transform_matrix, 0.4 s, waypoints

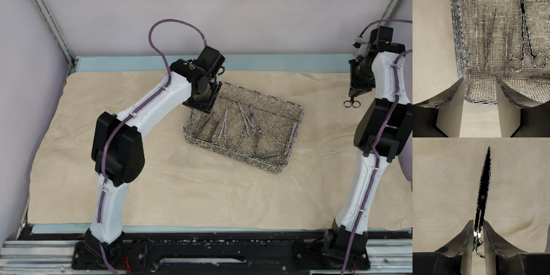R 512 -456 86, 39 -8 -92, -11 -99 4, 11. L 415 56 131, 46 -9 -88, -37 -92 -10, 35. Camera -174 27 934, 52 1 -86, 0 -100 -1
right matrix: 0.915 -0.107 0.389 0.512 -0.081 -0.993 -0.083 -0.456 0.396 0.045 -0.917 0.086; gripper: 0.011
left matrix: 0.806 -0.374 0.459 0.415 -0.378 -0.922 -0.088 0.056 0.456 -0.103 -0.884 0.131; gripper: 0.035

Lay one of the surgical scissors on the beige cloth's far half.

right matrix: 0.921 0.080 0.382 0.525 0.072 -0.997 0.035 -0.469 0.384 -0.005 -0.923 0.033; gripper: 0.000
left matrix: 0.818 -0.419 0.394 0.429 -0.463 -0.886 0.018 0.039 0.342 -0.197 -0.919 0.113; gripper: 0.030
